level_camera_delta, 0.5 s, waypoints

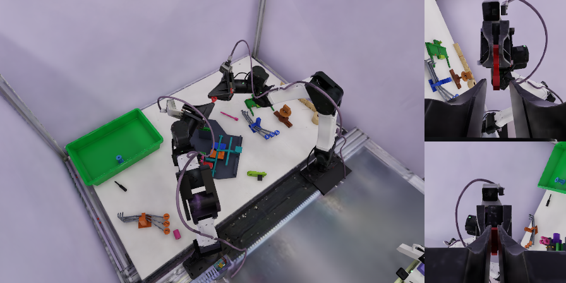R -8 758 729, -97 -17 -14, -20 95 22, 8. L -15 768 671, 39 -13 91, 21 -95 -23, 35. Camera 1055, 0 83 55, 100 0 0

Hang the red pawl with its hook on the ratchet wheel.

R500500500500500500492 L500501500500500500465
